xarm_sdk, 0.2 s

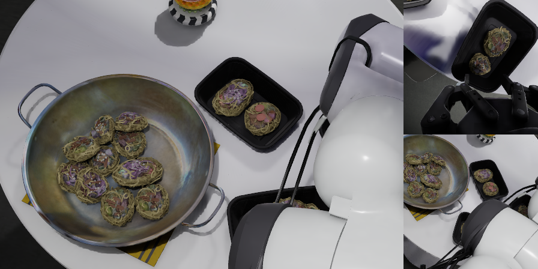R 417 -615 98, -3 -2 -100, 86 -51 -1, 66. Camera 141 -13 1105, 40 -25 -88, -53 -85 0
arm.set_servo_cartesian([417.4, -615.4, 97.9, -179.3, 2.0, 59.2])
arm.set_gripper_position(634)

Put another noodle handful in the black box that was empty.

arm.set_servo_cartesian([429.5, -577.1, 125.7, -179.0, 2.4, 57.2])
arm.set_gripper_position(631)
